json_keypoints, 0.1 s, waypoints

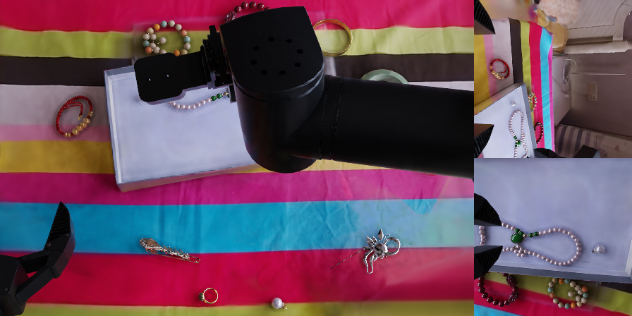R 531 1 75, 29 3 -96, 93 21 29, 23. L 362 255 139, 94 -19 -29, -19 -98 2, 94. Camera 145 7 851, 34 0 -94, -1 -100 -1
{"right": {"points": [495.5, -3.5, 190.2, 510.5, -4.0, 69.2, 550.8, 5.0, 81.8]}, "left": {"points": [249.4, 277.6, 173.4, 351.3, 199.0, 140.4, 372.9, 311.3, 137.7]}}

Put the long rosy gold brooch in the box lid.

{"right": {"points": [465.6, 15.1, 189.0, 472.4, 16.3, 66.9, 517.4, 22.6, 78.5]}, "left": {"points": [249.1, 305.9, 172.9, 351.1, 227.7, 138.9, 372.5, 340.0, 137.0]}}
